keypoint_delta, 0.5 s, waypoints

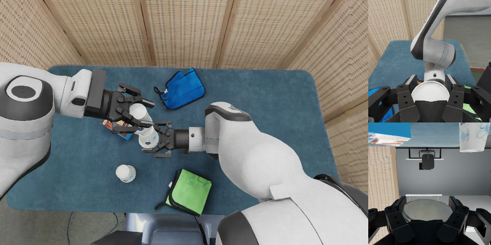R -125 701 204, -100 1 0, 0 0 -100, 70. L -89 504 219, 87 50 0, -1 1 -100, 48. Camera 873, 2 93 36, 100 -2 0

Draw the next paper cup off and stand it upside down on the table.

R501499500501500503500501503 L495503495501498501500499501
